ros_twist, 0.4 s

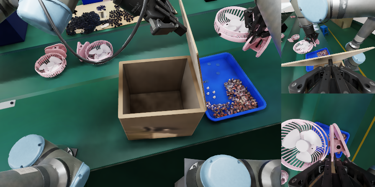R 439 -409 322, 0 1 -100, -77 -64 -1, 9. L 290 -149 468, 2 -77 -64, -100 0 -2, 0. Camera -80 -115 761, 51 12 -85, 13 -99 -7

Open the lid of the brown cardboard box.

right_twist: {linear: {x: -0.088, y: -0.134, z: 0.111}, angular: {x: -0.02, y: 0.00, z: -0.35}}
right_gripper: {position: 0.000}
left_twist: {linear: {x: 0.055, y: -0.262, z: -0.043}, angular: {x: -0.10, y: -0.04, z: -0.26}}
left_gripper: {position: 0.000}
